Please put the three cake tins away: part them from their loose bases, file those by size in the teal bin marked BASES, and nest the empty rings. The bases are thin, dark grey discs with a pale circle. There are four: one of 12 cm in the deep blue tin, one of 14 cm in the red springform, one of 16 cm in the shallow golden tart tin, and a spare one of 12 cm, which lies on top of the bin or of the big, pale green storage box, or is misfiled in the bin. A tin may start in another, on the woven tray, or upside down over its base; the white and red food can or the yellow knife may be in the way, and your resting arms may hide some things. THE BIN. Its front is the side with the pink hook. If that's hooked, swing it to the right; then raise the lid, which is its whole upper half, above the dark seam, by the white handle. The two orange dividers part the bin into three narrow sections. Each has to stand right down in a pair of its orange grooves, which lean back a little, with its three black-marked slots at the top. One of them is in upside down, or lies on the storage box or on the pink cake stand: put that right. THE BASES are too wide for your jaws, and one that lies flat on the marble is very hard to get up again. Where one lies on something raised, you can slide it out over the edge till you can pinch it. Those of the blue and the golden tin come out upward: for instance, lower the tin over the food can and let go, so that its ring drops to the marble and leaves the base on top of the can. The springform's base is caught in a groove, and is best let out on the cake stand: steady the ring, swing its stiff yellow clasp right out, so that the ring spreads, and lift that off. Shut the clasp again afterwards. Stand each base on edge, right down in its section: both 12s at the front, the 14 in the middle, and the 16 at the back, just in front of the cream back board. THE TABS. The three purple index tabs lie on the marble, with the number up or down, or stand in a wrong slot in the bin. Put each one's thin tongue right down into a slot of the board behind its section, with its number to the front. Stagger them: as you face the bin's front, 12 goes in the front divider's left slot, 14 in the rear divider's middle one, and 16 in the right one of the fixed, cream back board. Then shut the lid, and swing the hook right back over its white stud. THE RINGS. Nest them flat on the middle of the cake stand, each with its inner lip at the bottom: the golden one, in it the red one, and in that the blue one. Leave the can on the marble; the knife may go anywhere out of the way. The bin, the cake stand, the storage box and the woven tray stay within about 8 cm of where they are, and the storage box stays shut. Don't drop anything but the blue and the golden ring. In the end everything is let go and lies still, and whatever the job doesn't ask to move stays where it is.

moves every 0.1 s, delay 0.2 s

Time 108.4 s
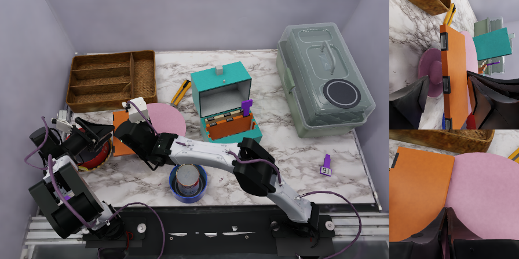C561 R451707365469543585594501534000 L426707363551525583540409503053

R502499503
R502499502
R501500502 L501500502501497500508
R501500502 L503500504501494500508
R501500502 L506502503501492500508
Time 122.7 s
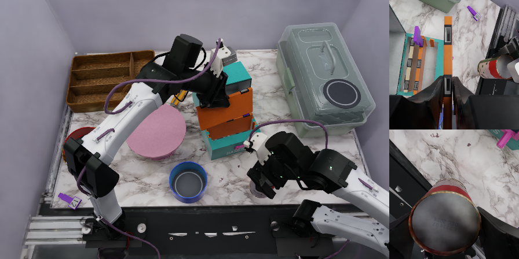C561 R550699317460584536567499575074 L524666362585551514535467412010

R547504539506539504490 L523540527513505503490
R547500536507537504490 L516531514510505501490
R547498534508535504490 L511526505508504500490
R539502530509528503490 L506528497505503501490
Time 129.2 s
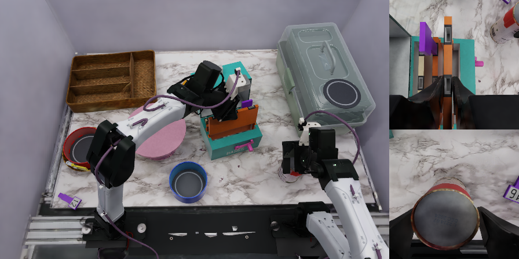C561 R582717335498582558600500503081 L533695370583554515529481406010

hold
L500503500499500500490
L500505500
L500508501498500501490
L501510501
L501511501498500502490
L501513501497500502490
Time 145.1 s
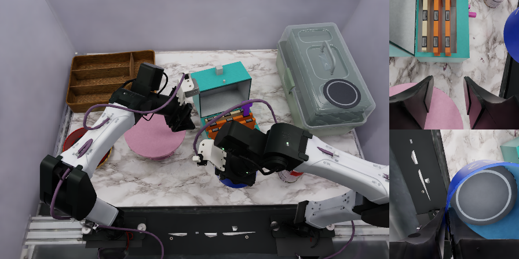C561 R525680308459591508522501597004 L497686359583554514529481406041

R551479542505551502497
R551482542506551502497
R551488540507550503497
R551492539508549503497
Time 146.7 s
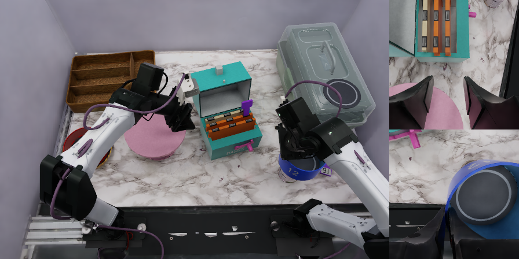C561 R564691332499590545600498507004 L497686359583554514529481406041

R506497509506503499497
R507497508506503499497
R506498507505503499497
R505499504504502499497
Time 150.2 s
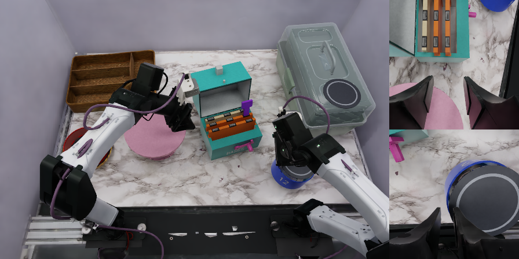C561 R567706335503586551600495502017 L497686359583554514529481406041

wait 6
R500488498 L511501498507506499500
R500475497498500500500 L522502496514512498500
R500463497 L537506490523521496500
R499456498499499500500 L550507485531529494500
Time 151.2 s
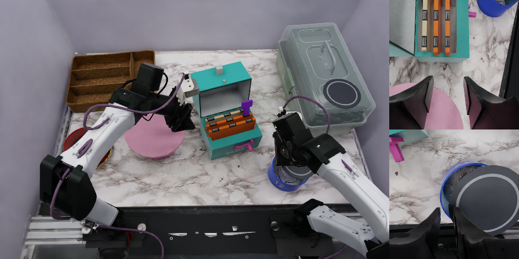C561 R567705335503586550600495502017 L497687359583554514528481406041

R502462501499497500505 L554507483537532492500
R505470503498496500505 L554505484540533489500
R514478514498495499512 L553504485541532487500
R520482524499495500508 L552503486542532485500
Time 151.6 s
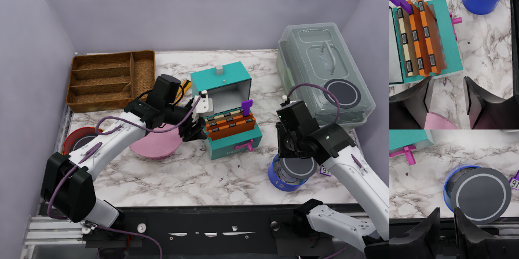C561 R566693337502585552600496503020 L509692352587550504504501400041

R532485537498500500518 L552504485543531483500
R539485545498504502513 L553507485543530483500
R545478551500504503522 L552509483543529482500
R548473551501503504514 L553507483543528481500
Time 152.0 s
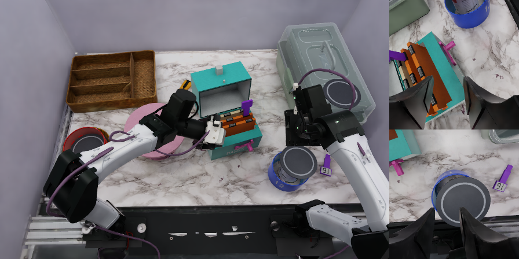C561 R576689344507587549600494497037 L523695346591540493477536410041

R548466550504498505523 L552506481543527479500
R548463548505494505514 L552506479542526478500
R545468549505489504522 L555505478541525476500
R541472550504485504513 L558502477541525475500
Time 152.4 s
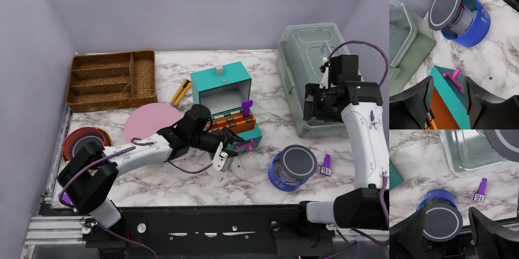C561 R592684359511587548599495485059 L535699340593533483465565432041

R533480556504481504510 L556505476536522477500
R527485561504479504500 L555507475531520479500
R519493559505480503500 L545505479522516483500
R514497556505481502500 L534507483515512488500
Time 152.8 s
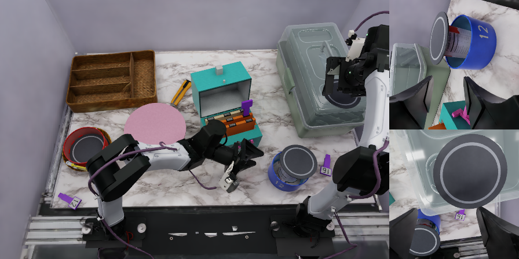C561 R611675379507585553599497490081 L551707332592525469465588468041

R508504543505485502500 L521503490510508492500
R506506534505488502500 L514498495507505494500
R501512515503492503500 L511494498505503494500
R498512507503494503500 L510494498504503495500
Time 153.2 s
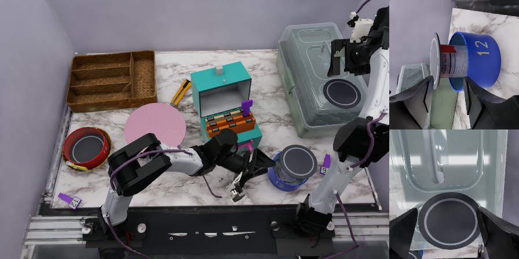C561 R619676397500583556600497503081 L559711327590522462470594483041

R497506504504495502500 L509495498503503496500
R496497503505496502500 L509497497503503497500
R496483504508496501500 L508498498502502497500
R496482503507496501500 L505500498
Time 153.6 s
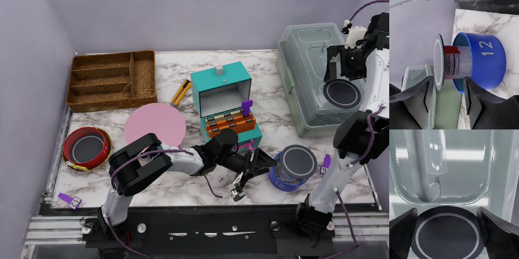C561 R619685399497585552600500506081 L560710327590520461472595485041

R496483502507496501500 L502501499
R496483501507496501500
R496483501506497501500
R497486500505498500500
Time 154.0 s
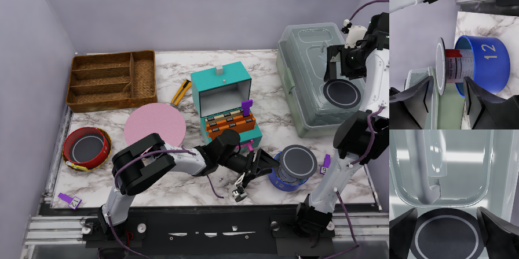C561 R619684399496584553600500507081 L562710326590519460474596487041

R498492500
hold
R500503501
R500504501
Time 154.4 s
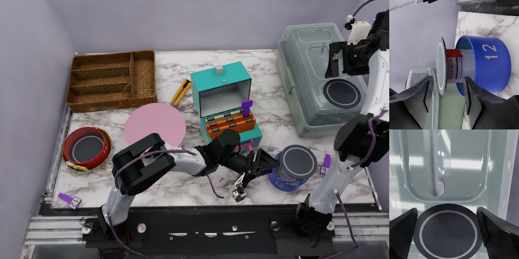C561 R618680399495581558600499509081 L562709326590519460474596487041

R500504501
R501504501
R501504500
R501504500
R500504500
R500504500
R501504500
R500503500
R500503500
R501503500
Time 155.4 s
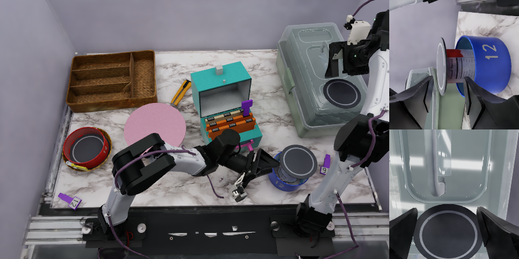C561 R618680399495581558600500510081 L562709326590519460474596487041

R501502500 L507496501501500499500
L514492503
L518495502
L517504499
L514514496498499504500
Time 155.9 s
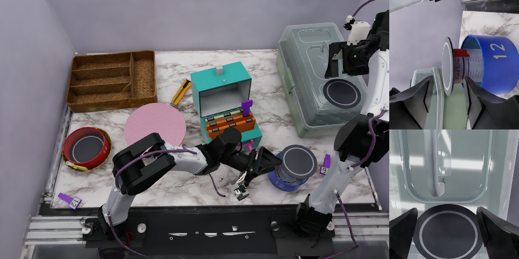C561 R618680399495581558600500510081 L564706327590517460477597489041

L513518497498498505500
L512518498498498505500
L511518498497498505500
L507516499497498505500
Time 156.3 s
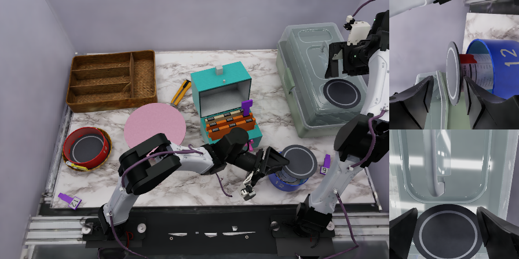C561 R618680399495581558600499509081 L569706326590516459478597490041

L503514499497498505500
L501511500497498504500
L500509500498498504500
L500508500498498503500
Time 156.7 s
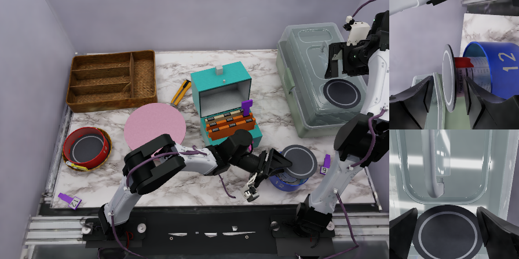C561 R619681399495582557600500509081 L571708326590517459477597490041

L500508500498498503500
L500507500498498503500
L500507500498499503500
L500506500
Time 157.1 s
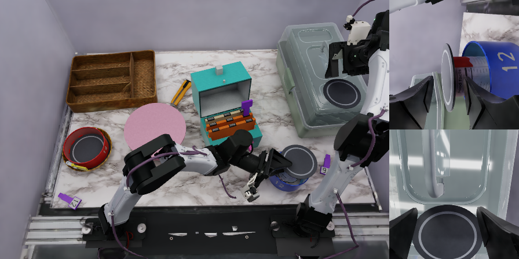C561 R619680400495581558600499509081 L571709326590518460476596489041

L500504500
hold
hold
L500497500
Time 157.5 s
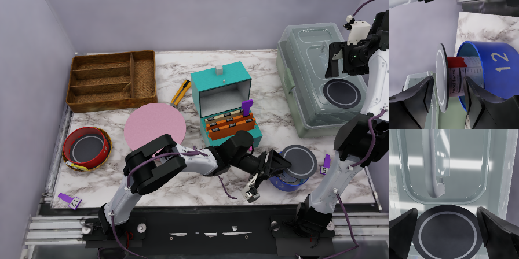C561 R619680400495581558600499509081 L571711326590520460473595487041

L500498500
L500497500
L500497500
L500498500
L500498500
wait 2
L500498500500500499460
L500498500500500499460
L500498500500500499471
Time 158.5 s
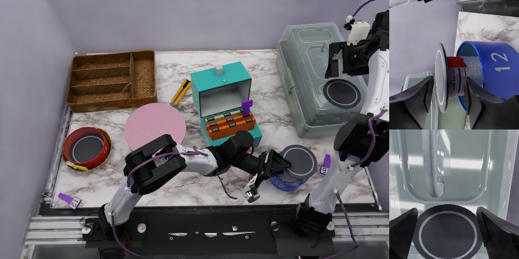C561 R619680399495582558600499509081 L571711326590520460473595487035

L498505499499500502495
L497507499498500503500
L497507499498500503500
L499496500498500503496
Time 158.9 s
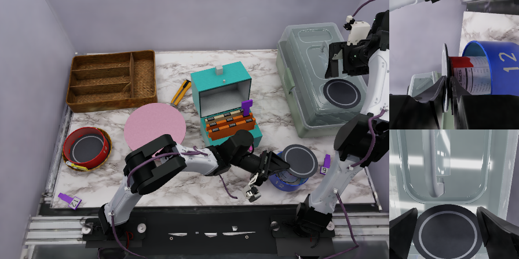C561 R619680399495582558600499509081 L572709326590518460476596489005

L501485500498500503496
L500480500498500503496
L499476499
L498478499
L499481499
L500484500
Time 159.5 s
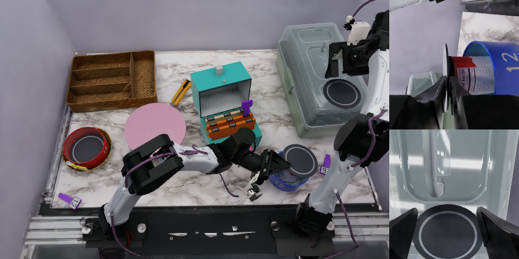C561 R619680399495582558600499509081 L572707326589520460473595487004

L500485500
L500486500
L500485500
L501486500
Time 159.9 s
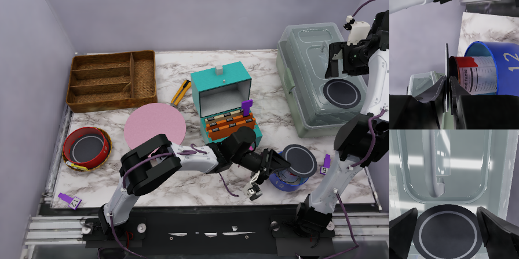C561 R619680399495582558600499509081 L572706326589521460472595487004

L501488500
L501492500
L501495500502500497497
L501495500502500497498
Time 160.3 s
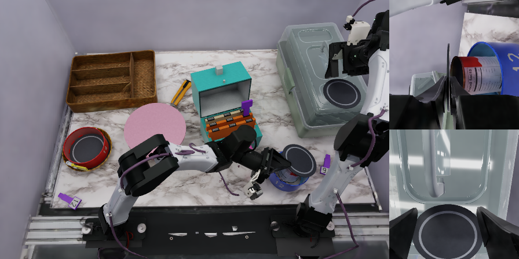C561 R619680399495582558600499509081 L571704326589521460472595486003

L501495500502500498498
L501496500
L501496500
L501496500
L501496500
L501496500
L501496501
L501496501
L501497501
L501497501
L500498501
hold
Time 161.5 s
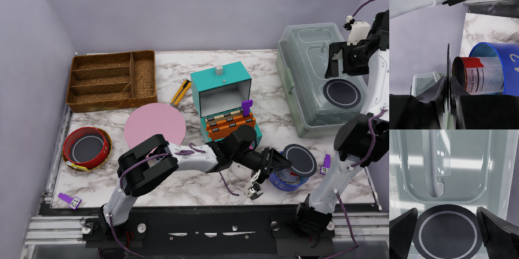C561 R619680399495582558600499509081 L572703326589520460472595486003

hold
hold
hold
hold
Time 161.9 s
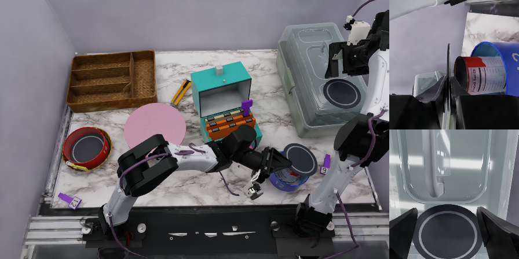C561 R619680399495582558600499509081 L572702326590520460473596487003

L501489501
L502477501
L499468502498500501497
L496465503497499503498
L485474508489495509498
L475486515482490516498
L465493525471483522498
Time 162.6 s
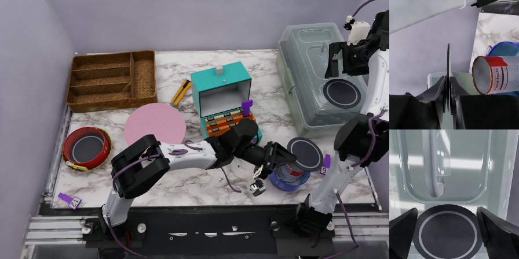C561 R619680399495582558600499509081 L572691326590518461476597489003

L459495533465477526498
L457497538460473527498
L458498536457471527497
L460502533455470526497
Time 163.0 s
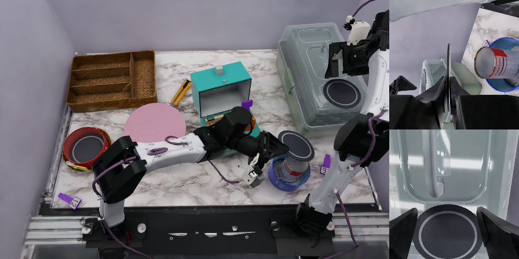C561 R619680399495582558600499509081 L563682331592522469468589468003

L461506531454470526498
L462507530453469524497
L462506529454468523498
L462505528455467521497
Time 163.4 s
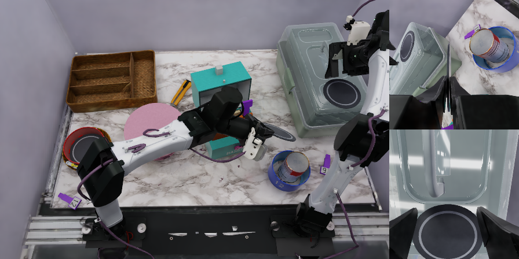C561 R619680399495582558600499509081 L553676342594531484467566432003

L463504527456467519497
L464506528458467517498
L465511529458467516498
L469516533460468515498
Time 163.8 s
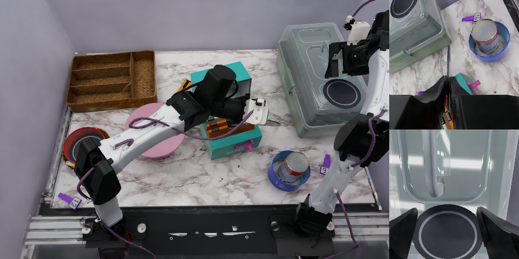C561 R619680399495582558600499509081 L544668351592539499484535408003

L472521535462469513497
L477526534468473511497
L480529531473477509498
L487535523479483507497
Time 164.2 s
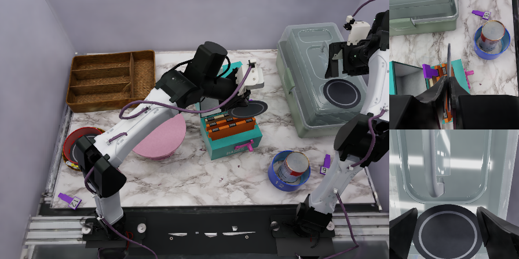C561 R619680399495582558600499509081 L536662360588546513510508401003

L493539518483487505498
L496545509486492505497
L497551504487495506498
L498543504490496505497
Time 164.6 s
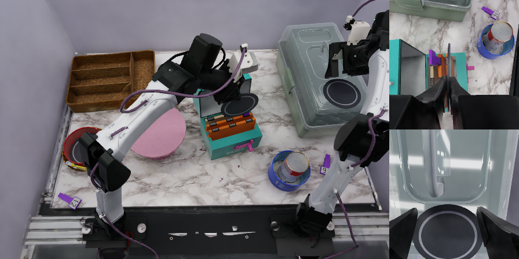C561 R619680399495582558600499509081 L532665366584551519525495403003

L498528505493497503497
L500516506496497501498
L500514506496498501498
L499515505496498501498
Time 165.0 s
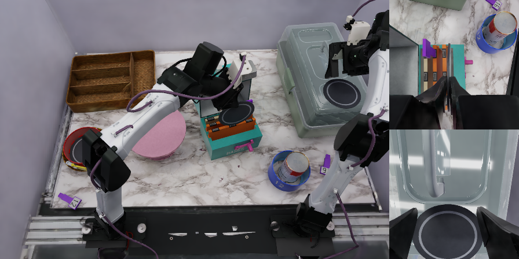C561 R619680399495582558600499509081 L531673366581555517527490404003

L499516504495498501497
L499516504495498502498
L499512503496498501498
L500509503
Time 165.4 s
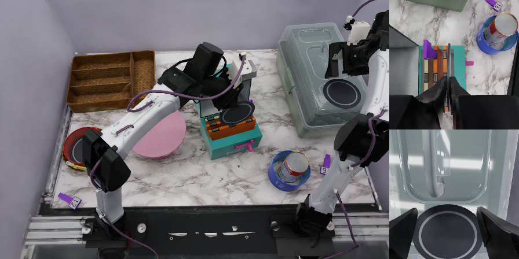C561 R619680399495582558600499509081 L531674366582555518528490405003

L501508501
L501507501
L501505500
L501503500
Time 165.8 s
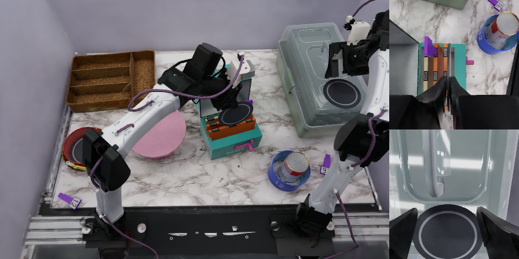C561 R619680399495582558600499509081 L531675367581556518530488405003

hold
hold
hold
L501502500499501499497
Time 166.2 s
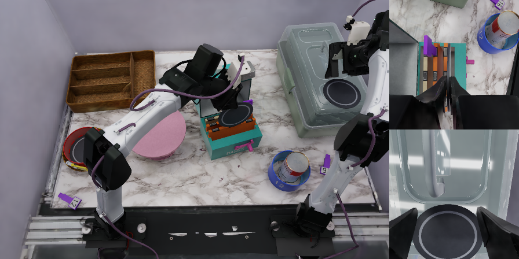C561 R619680399495582558600499509081 L531677367581556518530487405003

L501504500
L502509500
L502513499
L502515498
L503514498
L503511497
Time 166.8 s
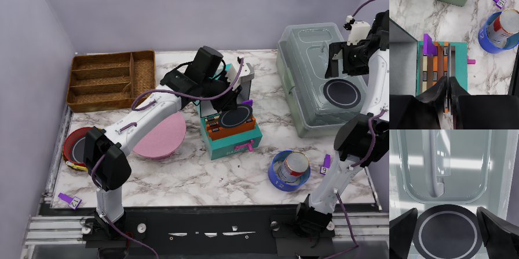C561 R619680399495582558600499509081 L531680367581557517530486406003

L503508497502501497498
L503506496502501497497
L503504496502501497498
L504499497503501496498
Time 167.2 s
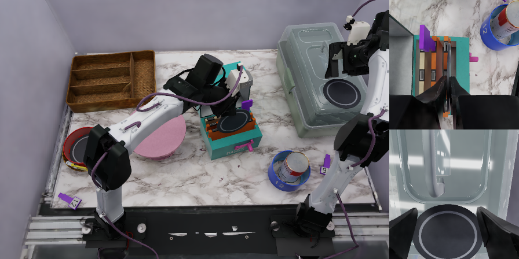C561 R619680399495582558600499509081 L531688367580558516530485406003

L504498497504501495498
L504503497504501496498
L504506497505501496497
L505508496505501496498
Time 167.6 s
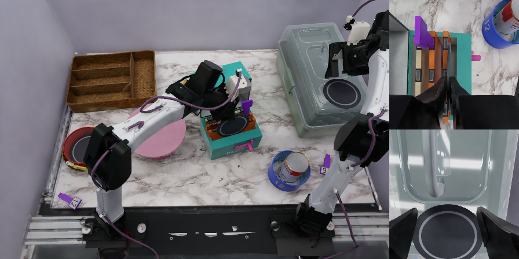C561 R619680399495582558600499509081 L531694367580558515530484406003

L505510496505500496498
L504509495505500497498
L504508494504501498498
L504498496505501498498
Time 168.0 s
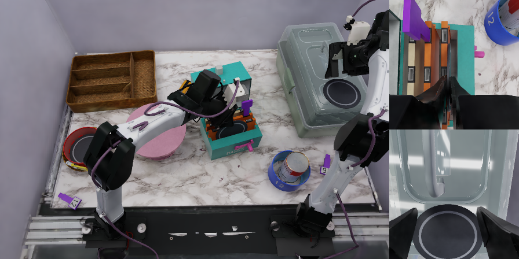C561 R619680399495582558600499509081 L531703366580558514530482406003

L503495496504500499498
L501494496503500500498
L501494496503500500498
L500494496503500501497
